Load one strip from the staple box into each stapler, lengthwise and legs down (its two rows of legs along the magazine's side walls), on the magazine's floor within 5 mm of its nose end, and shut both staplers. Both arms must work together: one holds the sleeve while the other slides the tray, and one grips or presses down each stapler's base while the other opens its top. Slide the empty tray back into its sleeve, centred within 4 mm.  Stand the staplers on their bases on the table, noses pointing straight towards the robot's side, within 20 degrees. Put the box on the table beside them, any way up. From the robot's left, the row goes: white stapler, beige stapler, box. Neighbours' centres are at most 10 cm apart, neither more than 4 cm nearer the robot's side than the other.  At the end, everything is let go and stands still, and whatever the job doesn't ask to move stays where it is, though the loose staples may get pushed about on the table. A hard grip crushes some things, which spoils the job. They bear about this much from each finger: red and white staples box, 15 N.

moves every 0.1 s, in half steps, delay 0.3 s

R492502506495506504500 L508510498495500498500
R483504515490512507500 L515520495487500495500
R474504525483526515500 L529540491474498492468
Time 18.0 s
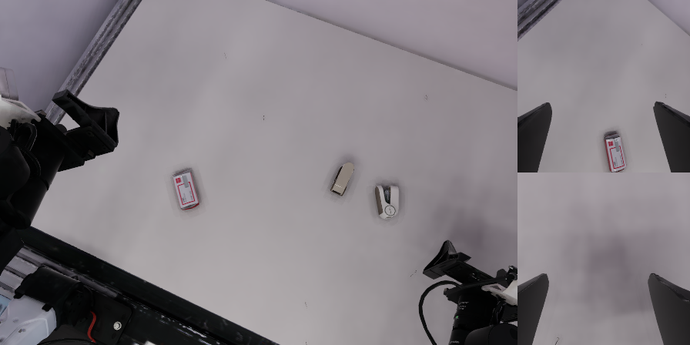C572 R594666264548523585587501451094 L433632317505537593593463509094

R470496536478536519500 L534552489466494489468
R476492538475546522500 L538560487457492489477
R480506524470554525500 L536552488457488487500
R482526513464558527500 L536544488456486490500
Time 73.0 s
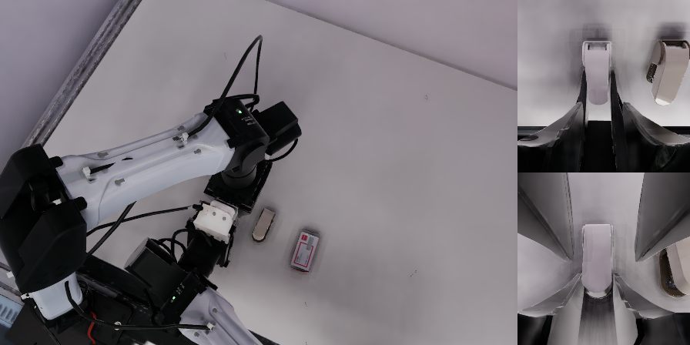C572 R485685287539541583591499458026 L487674291497600498590502457034

L493512503
L489524509
L489522509
L495522509
L501522511
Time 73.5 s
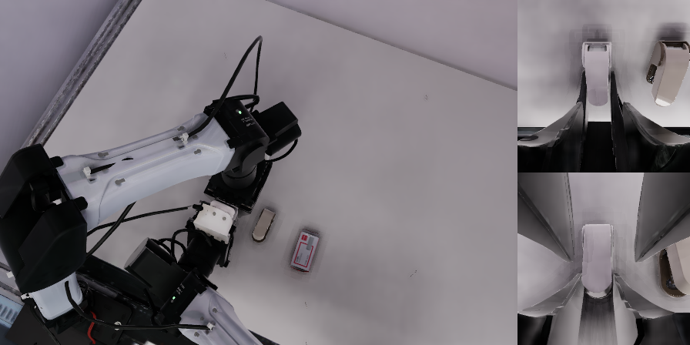C572 R485685287539541583591499458026 L487674291498600498590501457034

L499526512
L499524512
L499518512
L499516512
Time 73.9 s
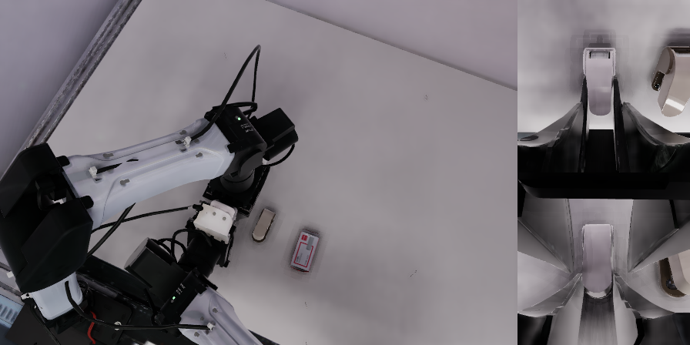C572 R485685287539541583591499458026 L486678290497600498590502457034

L498516510
L498518510
L497518508
L498512510
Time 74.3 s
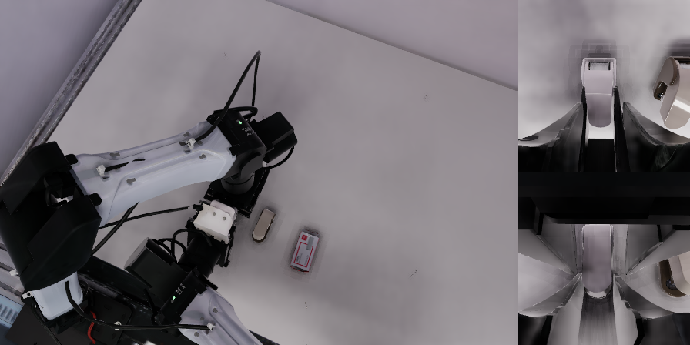C572 R485685287539541583591499458026 L486681290497600498591502457034

L498506510
L498502510
L497500508
L495500509
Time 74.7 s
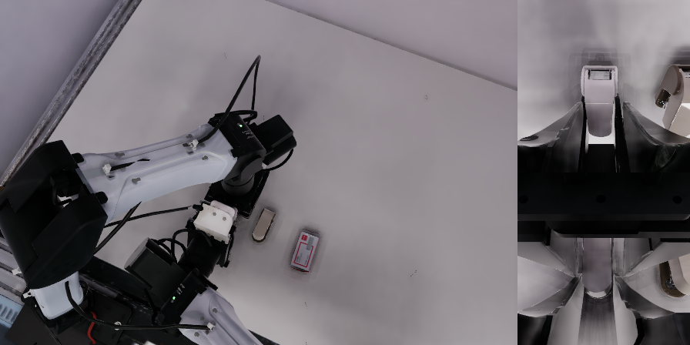C572 R485685287539540583591499458026 L486683290497600498591502458034

L497500508
L498500505
hold
hold
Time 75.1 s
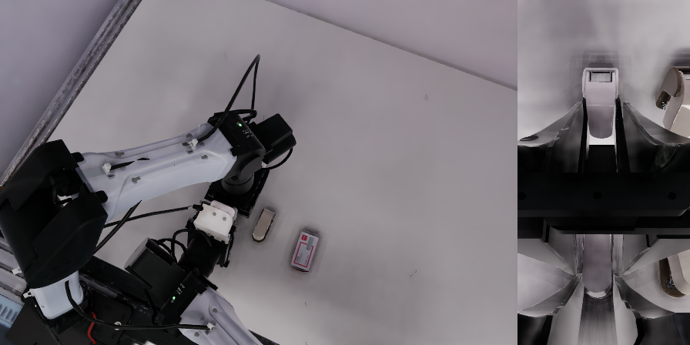C572 R485685287539540583591499458026 L486683291497600498590502457034

hold
L503498501502500499467
L502498499502500499467
L500498500502500499478
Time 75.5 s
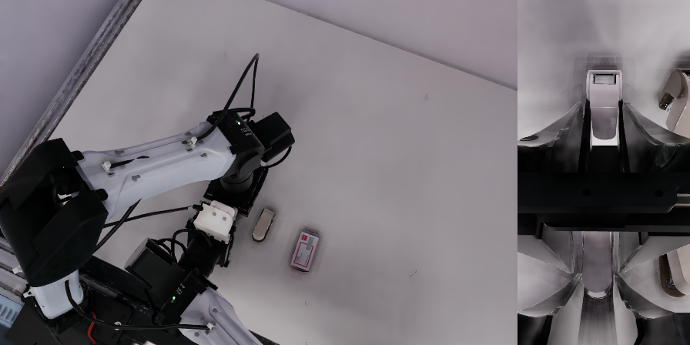C572 R485685287539540583591499458027 L486683291497600498590502457034

L498500501502500499479
L498498501502500499479
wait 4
L499490503501500502507
L500484504499500503500
L502476508
L504470514497500503500
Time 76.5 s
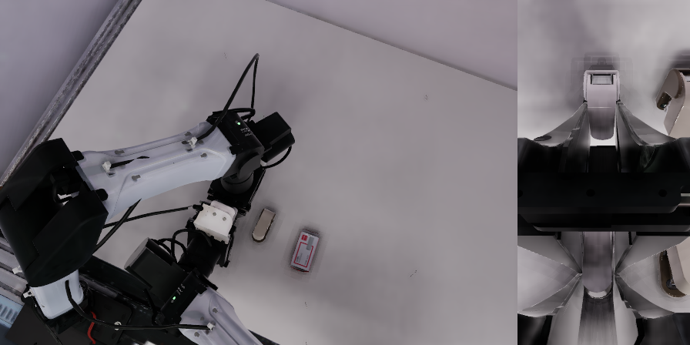C572 R485685287539540583591499458027 L486684291498600498590501457022

L508464518
R497502497 L508464523495500504500
R494508496493498503490 L510468526495498503500
R493510494493496503490 L512468530
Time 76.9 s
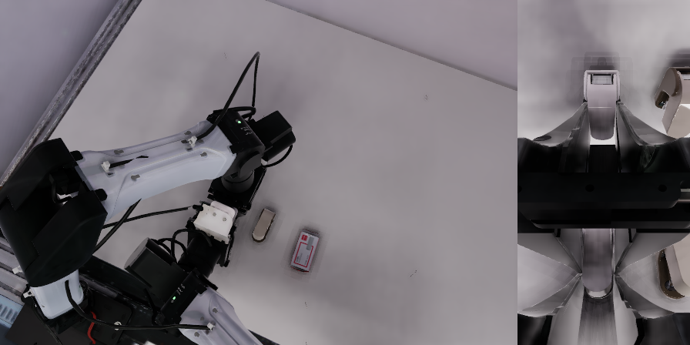C572 R485684288540538583590499457027 L487683292498600498590501456022

R495512494490496502490 L514470535497498499500
R496514491490496502490 L516470539499498498500
R497514493492496502490 L518474544499498498500
R496512491492496502490 L520476548
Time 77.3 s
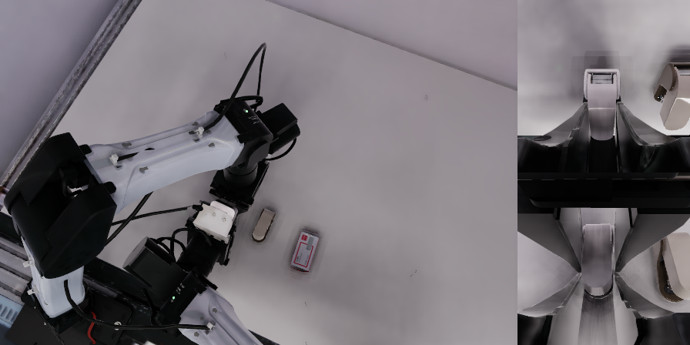C572 R485683288541537584590500456027 L487681292495600494590502456022

R496506491496496500490 L521482550
R497502495 L521488550504498498500
R498498496 L520490544505500497500
R500498496 L521494545506498495500
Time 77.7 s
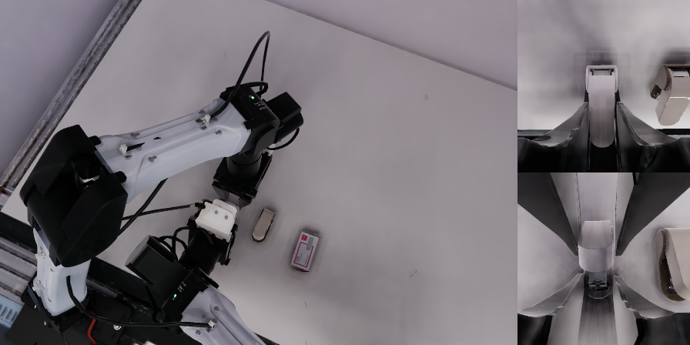C572 R485684288539540583590501457027 L488679295493599489590501456022

R500498496 L523498549508498494500
L523500549510498493500
L523504551508498494500
L524510553510500493500
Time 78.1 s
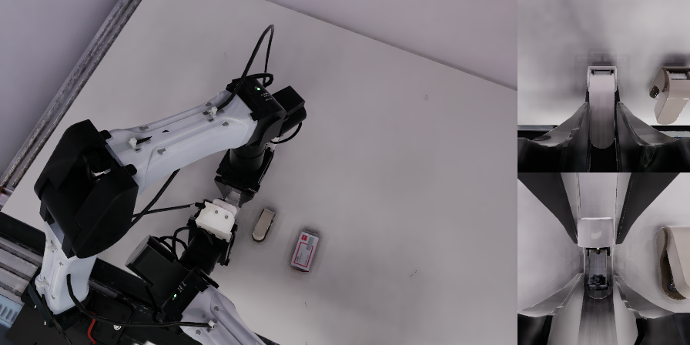C572 R485684288539541582590500457027 L489679296491599486590502456022

L524512553510500493500
L523512551512500492500
L522512547512500492500
L521512545512498492500
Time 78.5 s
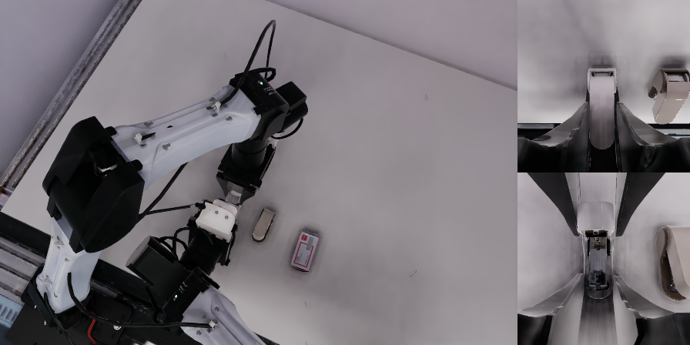C572 R485684288538541583591501458027 L489678297490598484590502456022

L520512544512498492500
L519512542512498492500
L518512540512500492500
L515510533513500494500
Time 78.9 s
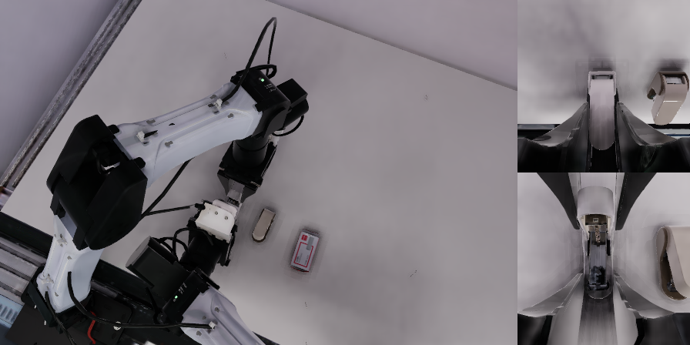C572 R485685288538541583591500458027 L490678298490598484590502456022

L512508525509500496500
L506504513506500499500
hold
L498494496
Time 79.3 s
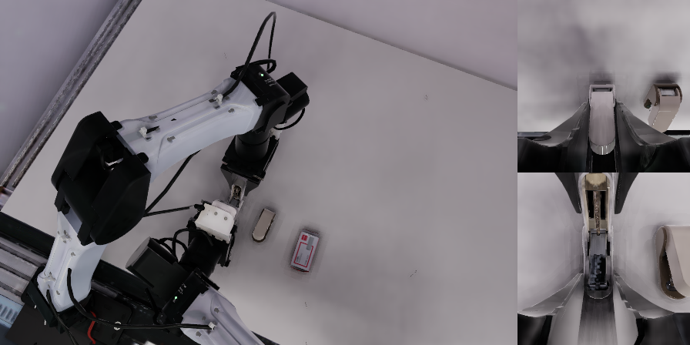C572 R485685287539540583591500458027 L492680303493599487590500457022

L496492495
L496492495
L496492495
L497492497
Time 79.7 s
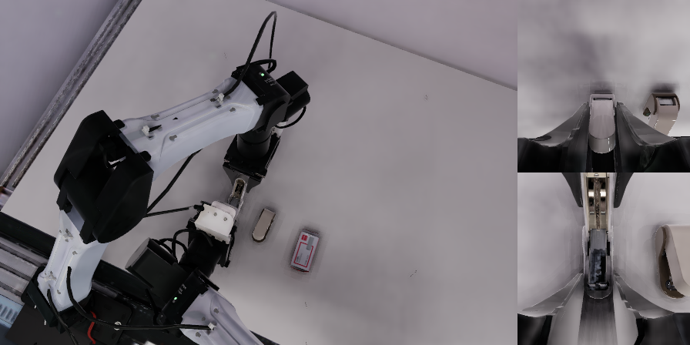C572 R485685287539540583591500458027 L493681304494599489590501457022

L497492497
L497492497
L497494497
L497494497
L497494497
L497494497
R501498502500500500520 L497494497500500500523
R499498503500500500520 L497494497500500500523
R499498503500502500519 L497494493497500499518
R496496511503502505500 L500494480490500498500
R495498513503502505500 L501494478489500496500
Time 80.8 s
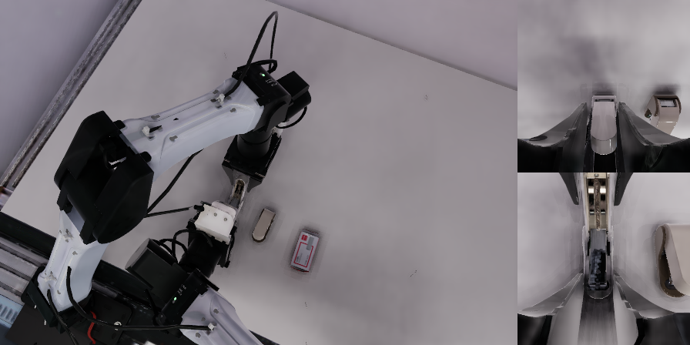C572 R485685287539540583591500458027 L493681304493599490590502457026

R495498513503502505500 L502494479489500496500
R495498513503502505500 L502494481491500495500
R489494501504502505500 L501482484492500497500
R486490489504502505500 L498472486493500499500
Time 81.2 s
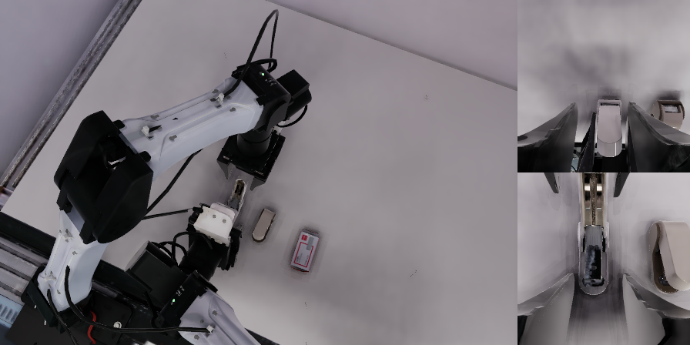C572 R486685286539541582591496458045 L492681306492599494590504457044

R483484473506502504500 L495456489495500503500
R479478459505502502500 L497440495
R492474455506502499500 L505434491
R512470455 L505436482498502501500
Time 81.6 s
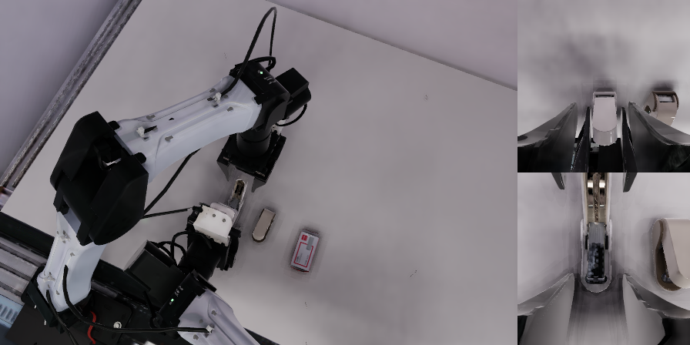C572 R485685285539543582591498458045 L493679305494599491590501457044

R542464452506502499500 L507456462499502503500
R567456445507502501500 L513472448499502503500
R568452447510502502500 L528492428503500501489
R554450460513502505500 L535508418505498502489
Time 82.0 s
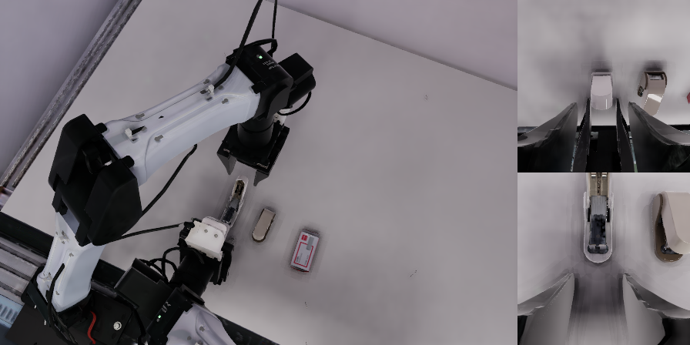C572 R482685278538543582591497459045 L494670305496600492590500457044

R530450479517502508500 L530520427505496502492
R519456493518502510500 L532530446506494499500
R513460505518504510500 L531532462507492497500
R509462511518504510500 L527534472508490498500
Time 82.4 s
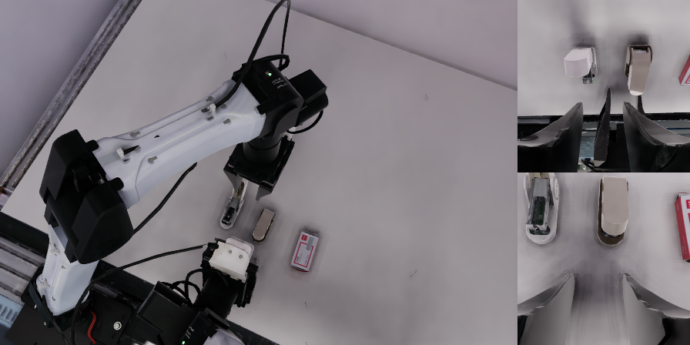C572 R493683268539545580592492461045 L497666295495600493589501454034

R509462514519504509500 L524530476508492498500
R508460516520504510500 L521526479508494498500
R507462521519506509500 L518524481508496498500
R508462527519506509500 L515520484509496500500
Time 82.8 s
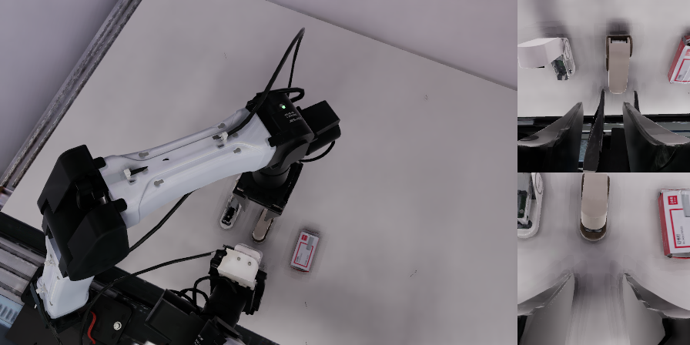C572 R496683266539546580592491461045 L500669288496600494589501455034

R507466530519504509500 L513520490507496501500
R505466531519504507500 L513522490507496501500
R511468533519504507500 L510524489507498501500
R509464533519506507500 L505522491506498504500
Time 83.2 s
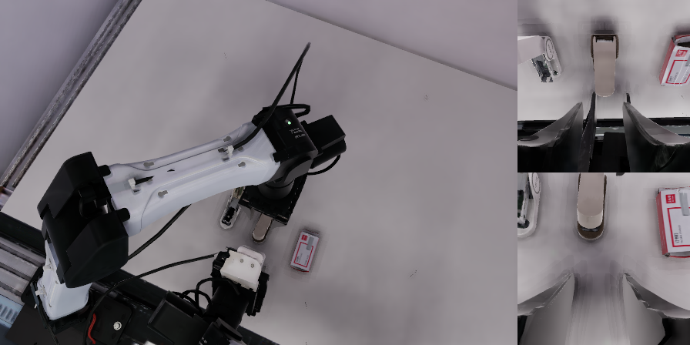C572 R497683266538546580592492461045 L502671284498600495590500457034

R509466529519506507500 L505518496508498503500
R506464523517506508500 L503514501507498501500
R506464522516506506500 L502512504507498501500
R507464521516506506500 L499512503506498504500
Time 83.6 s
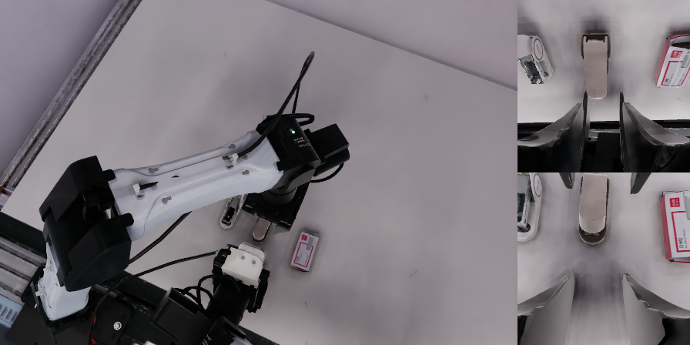C572 R497684267537546581592493462045 L503672283498600495590500457034

R507464521518506505500 L501512502506498504500
R507466521518506505500 L501512502
R508470516514504502500 L500510500
R507480510511504499500 L498508501
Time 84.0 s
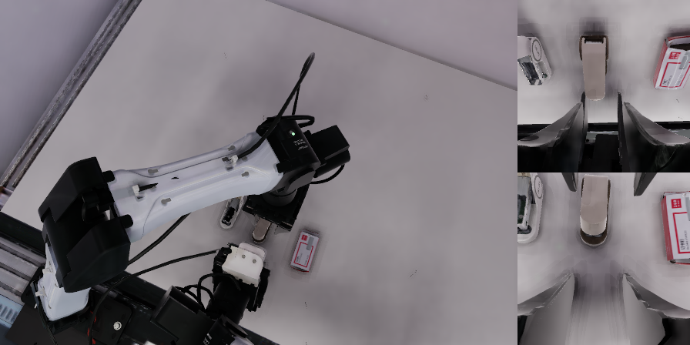C572 R497683268537546581592494461045 L504672283499600497591500458034

R506490504505502497500 L498508501
R504498500 L498506501
R504502498 L498506501
R502504499 L499506498
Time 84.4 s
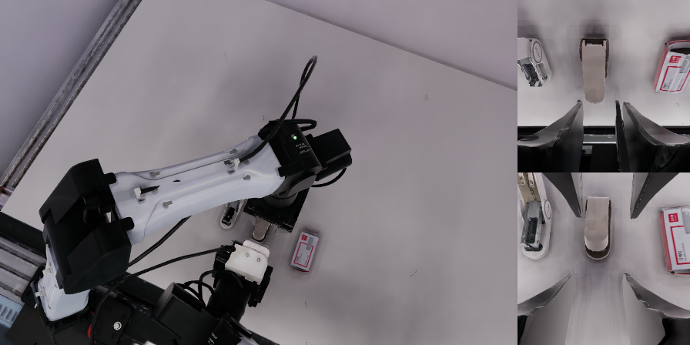C572 R497679270537543583592500460045 L504673283498600499591501458034

R501504497 L499506498
L499506498
L499504498
L499504498
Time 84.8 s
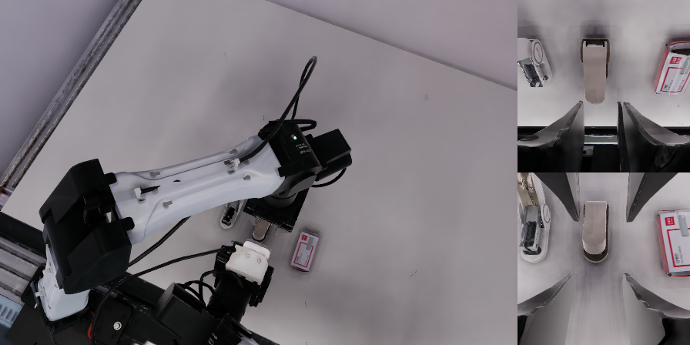C572 R498679270538541583591499459045 L504673283498600499591502458034

L499504498
hold
L500504500
L500504500
hold
R502510508500502500500 L494516505
R501520517 L485528511498504501500
R504526527 L487542510
R504532533499504498500 L493544510
R503534530 L501534513
R502530528 L503530512
R497520528 L505524511
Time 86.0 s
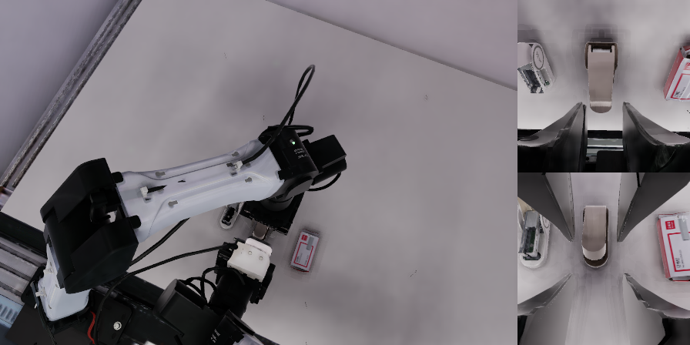C572 R498679271538540583591500458045 L502677282495600498590503457034

R494514529 L502520510
R493516523 L502516510
R494520520 L502510510
R494522520 L502504508
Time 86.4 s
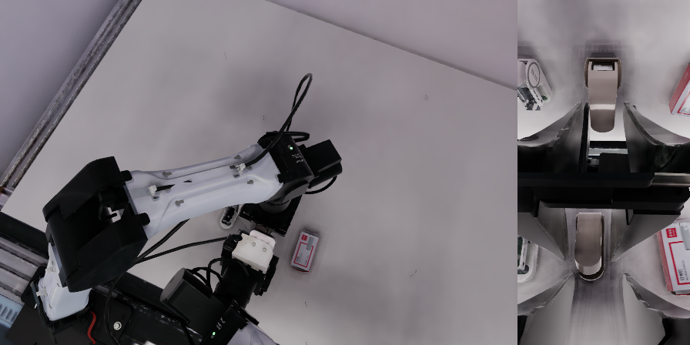C572 R501682275541540582590498456045 L502682282496600498590503457034

R495522522 L502502508
R496524520495496503500 L500500509
R493524514495496503500 L499500507
R492524510495496503500 L497500503
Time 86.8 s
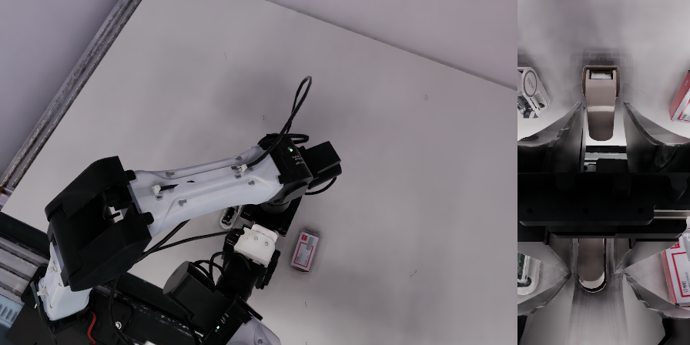C572 R502682278541539583590499456045 L502684283497600499590503457034

R491522509496496502500
R492524506495496503500
R491524504495498503500
R493524503
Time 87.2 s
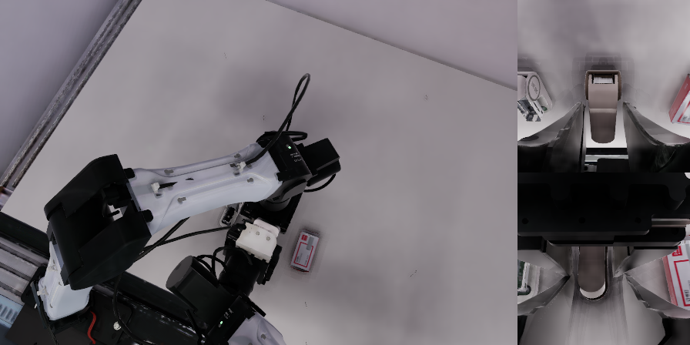C572 R502682279541539583590499456045 L502684284497600499590502457034

R493522503
R491510504
R489500505
R491500504
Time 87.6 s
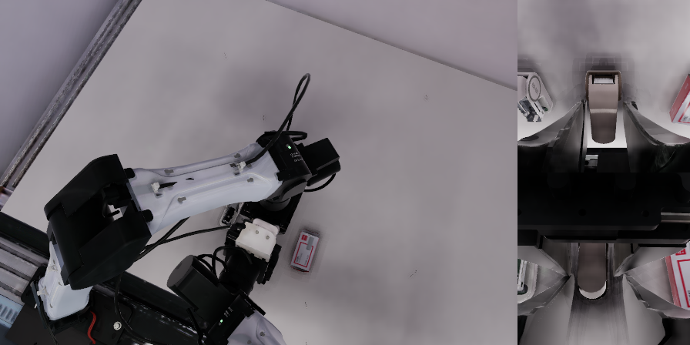C572 R502684279541540582590497457045 L502684284497600499590502456034

R495500503
hold
hold
hold
